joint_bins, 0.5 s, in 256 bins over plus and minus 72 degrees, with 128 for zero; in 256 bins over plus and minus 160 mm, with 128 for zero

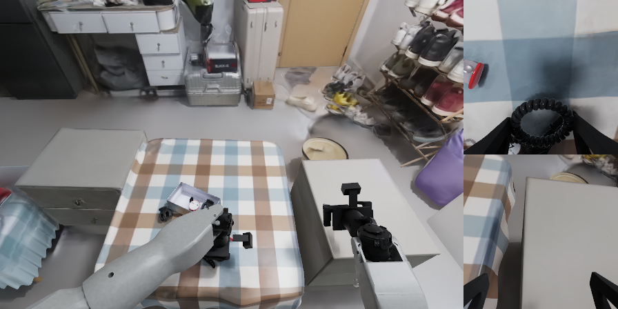R joints 13 -9 -3 115 0 -48 2, 539 -293 188, 81 -8 -58, 1 -99 15, 90. L joints 24 33 -56 -96 -45 48 83, 443 89 44, -5 -1 -100, -100 2 5, 54. Torso joints -520. Base. Camera 157 57 830, 68 0 -73, 1 -100 2

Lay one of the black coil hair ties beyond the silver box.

128 128 128 128 128 128 128 253 146 122 133 149 130 106 134 37 128 128 128 128
